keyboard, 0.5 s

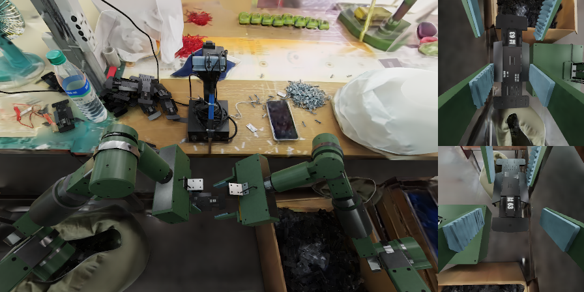R 24 548 162, -70 71 -4, -6 -1 100, 80. L -42 536 159, 35 93 -6, 6 -9 -99, 48. Camera 1267, 3 85 52, 100 -4 0

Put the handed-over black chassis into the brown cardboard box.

R> d1 f3 s1 x65 L> x34
